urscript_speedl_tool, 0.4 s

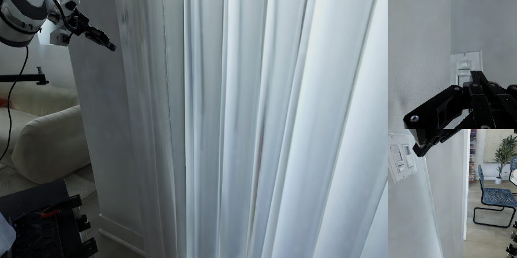R -311 58 930, 59 62 52, -66 -1 75, 0. Camera 501, -1 40 92, 100 2 0

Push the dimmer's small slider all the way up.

speedl(in_tool([0.001, 0.001, 0.000, 0.00, 0.00, 0.00]), a=5)
rq_move(255)
